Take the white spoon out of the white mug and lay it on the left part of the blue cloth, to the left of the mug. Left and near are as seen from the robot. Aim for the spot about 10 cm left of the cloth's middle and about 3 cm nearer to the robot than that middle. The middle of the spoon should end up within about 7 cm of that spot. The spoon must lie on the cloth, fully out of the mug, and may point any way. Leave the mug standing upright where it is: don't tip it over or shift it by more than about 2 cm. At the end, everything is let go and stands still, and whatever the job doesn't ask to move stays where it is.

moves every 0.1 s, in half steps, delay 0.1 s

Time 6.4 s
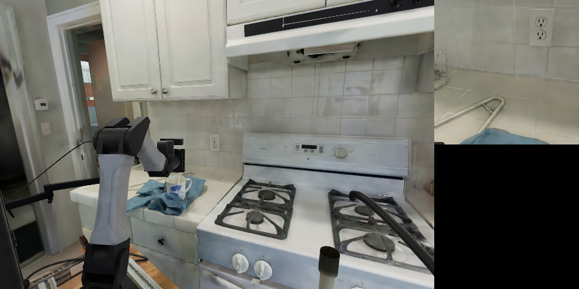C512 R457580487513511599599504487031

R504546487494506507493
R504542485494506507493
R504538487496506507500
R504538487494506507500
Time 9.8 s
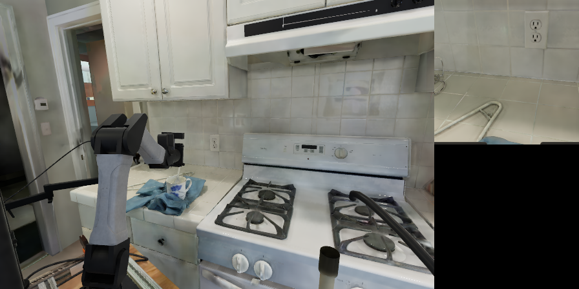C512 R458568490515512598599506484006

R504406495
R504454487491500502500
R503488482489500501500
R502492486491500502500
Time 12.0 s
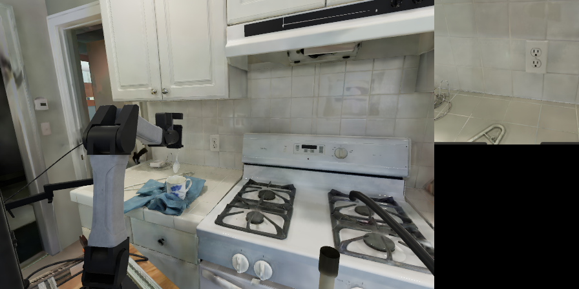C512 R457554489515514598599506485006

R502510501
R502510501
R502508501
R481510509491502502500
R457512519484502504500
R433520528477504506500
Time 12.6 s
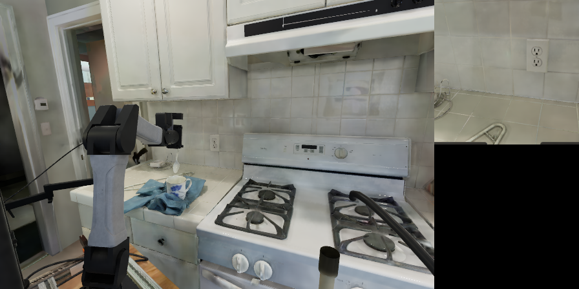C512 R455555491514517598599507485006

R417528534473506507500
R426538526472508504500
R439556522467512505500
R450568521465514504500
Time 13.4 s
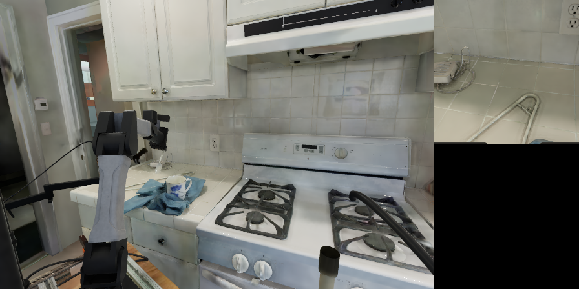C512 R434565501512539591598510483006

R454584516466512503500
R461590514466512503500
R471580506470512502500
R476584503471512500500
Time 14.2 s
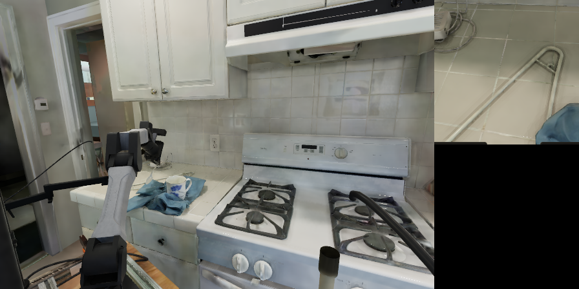C512 R424585508513560579596511476006

R498566508493506494500
R498558508495504494500
R499554510497504495500
R500542515502504494500
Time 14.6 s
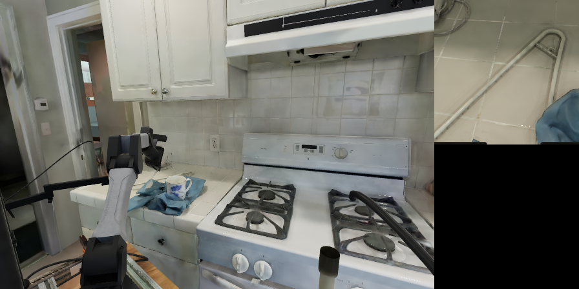C512 R424592508513563576596510475006

R499540516504504495500
R500542515502504494500
R500546513502504494500
R499544510502504494500
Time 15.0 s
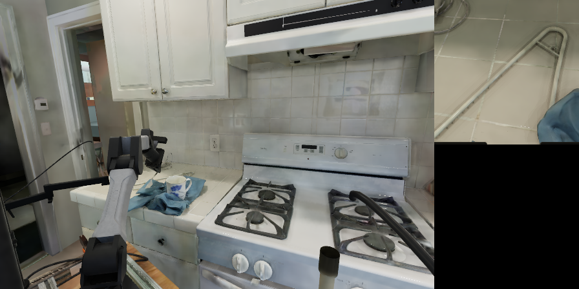C512 R424595509513562577596510475006

R499542510502504494500
R501540511502504494500
R501536511502504494500
R500532508502504494500
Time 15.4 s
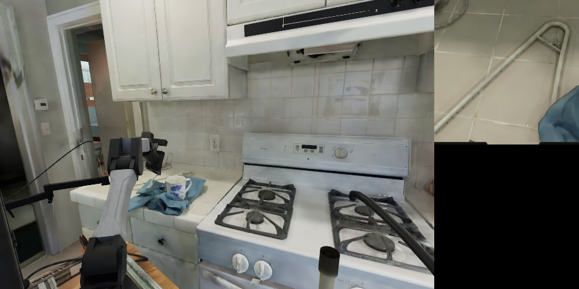C512 R424598509513563577596510475006

R500528508502504494500
R500526506502504494500
R500524506502504494500
R500524506502504494500
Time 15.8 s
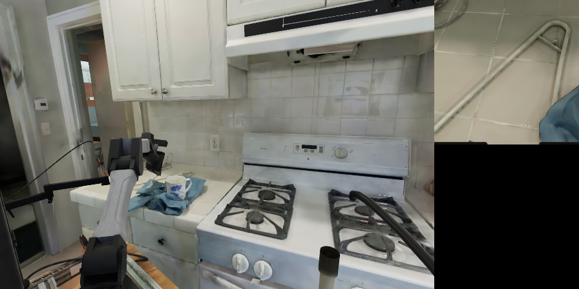C512 R424598510514562577596510475006

R501522504
R499516502
R498506501
R495496503
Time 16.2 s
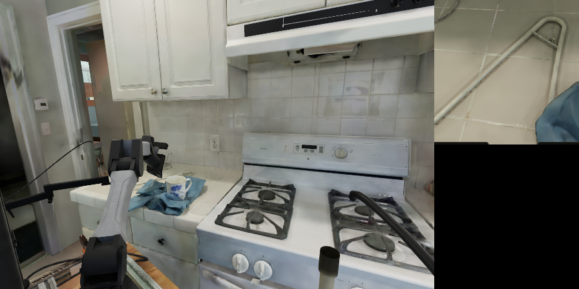C512 R425602510517562576596507473005

R495492503502498501495
R498492501502498501495
R499494502
R500494500
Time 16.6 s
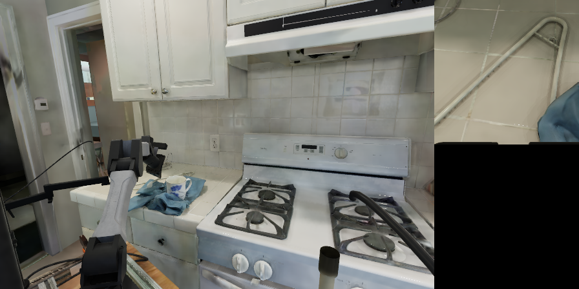C512 R424602510517562577596508473000

R500494500
R500496500500500500509
R500496500
R500496500
R500496500
R500496500
R500496500
R500496500
R500496500
R500496500
R500496500
R500496500
R500496500500500500526
R501498498500500500526
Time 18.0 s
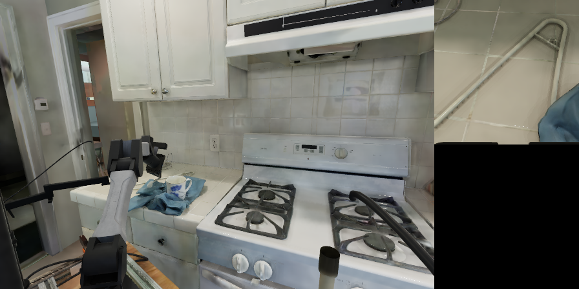C512 R424601511517561577596508473011

R499500498498500499515
hold
hold
R499506496
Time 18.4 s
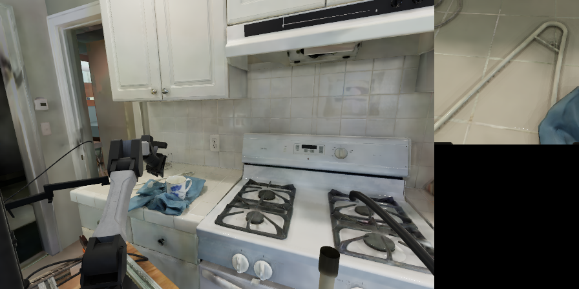C512 R424600511517561578596508473027

R501508496
R502486486
R502464478
R502432457494494500512
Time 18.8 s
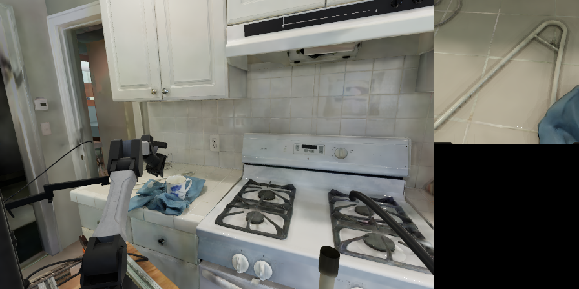C512 R424601510517563576596507473029

R502400436492490500513
R503372411488484499520
R502354401487476500511
R501372398487472500520
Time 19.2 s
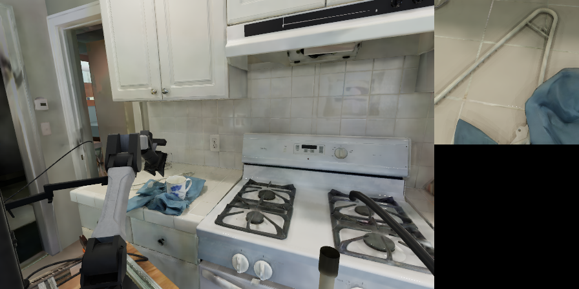C512 R425587499514568572597504477056

R499404396483472501511
R498444399479474500506
R501466404477476500506
R503476411477478500509
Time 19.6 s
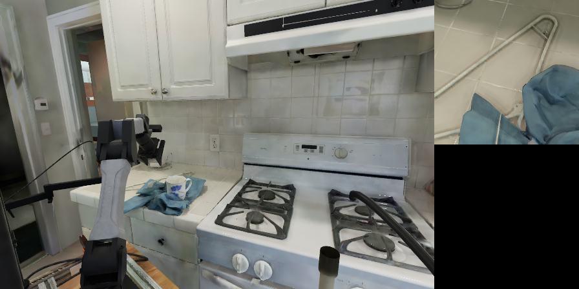C512 R424578488508573568599502486068

R505470420483480501505
R505460433489484501500
R506460450495488503500
R508460459497488503500
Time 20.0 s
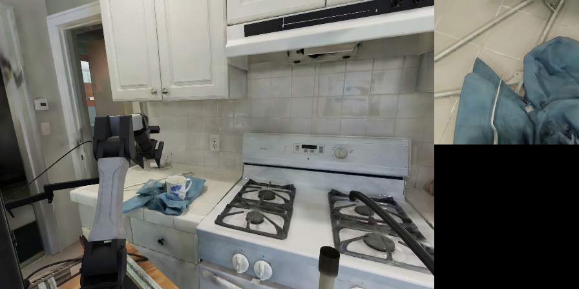C512 R424577479505579562600499493074

R507466460499490504500
R508470459497490503500
R507468460499492504500
R508464467501492504500
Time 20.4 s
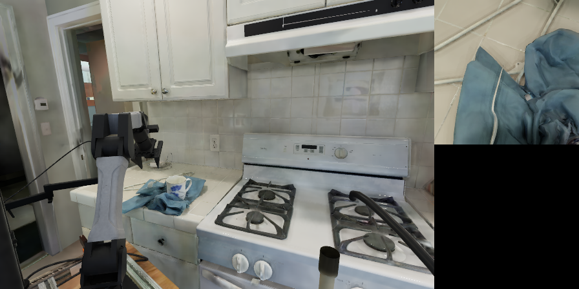C512 R424577475503580559600499496074

R508464467501492504500
R508464467501492504500
R508466471501494504500
R507470475501494502500
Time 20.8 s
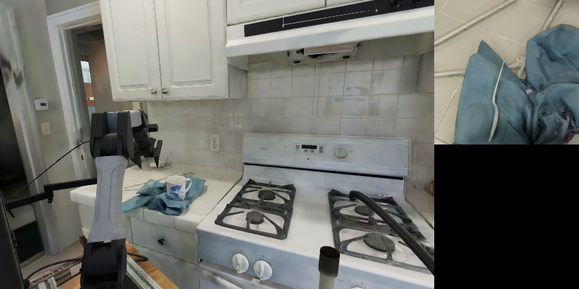C512 R424575473502581558600499498074

R508470481503496503500
R507470483505496504500
R506470485505496504500
R506470485505496504500
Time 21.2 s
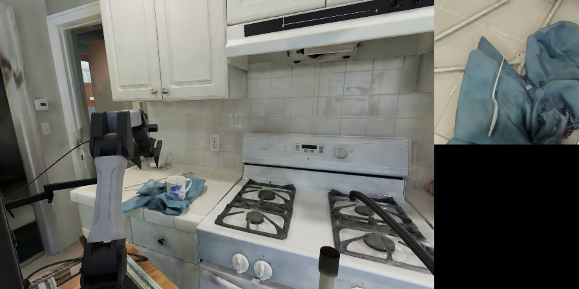C512 R424575471502582557600499499074

R507470492505496504500
R504478495505498504500
R501494498
R498506499
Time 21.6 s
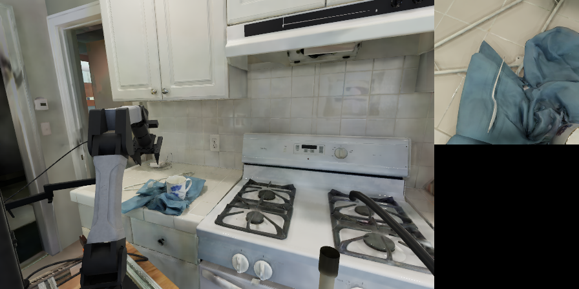C512 R425570470500580560600500500074

R497510503
R499508504
R499506504
R499506504
R499504504
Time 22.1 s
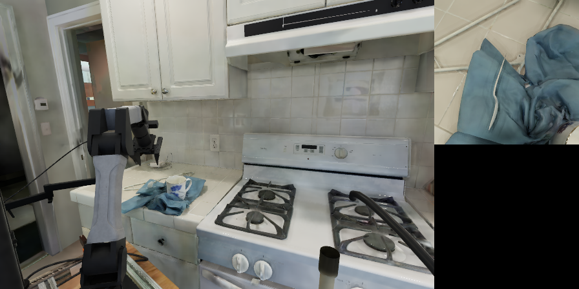C512 R425571470499581559600501500074

R498502506
R498502506
R498502506
R498502506
R499502504
R499502504
R499502504
R499502504
R499502504
R499502504
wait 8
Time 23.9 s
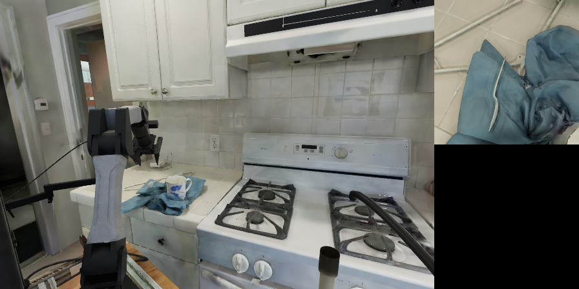C512 R425571470499581559600501500074

hold
hold
hold
hold
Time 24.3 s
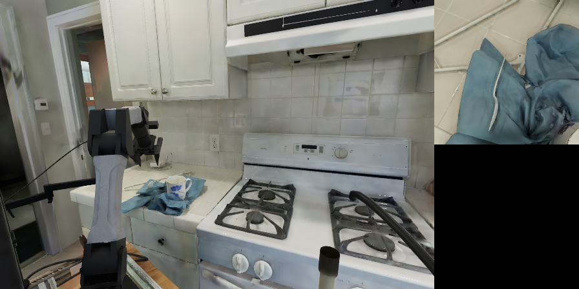C512 R425572470499581559600501500074

done
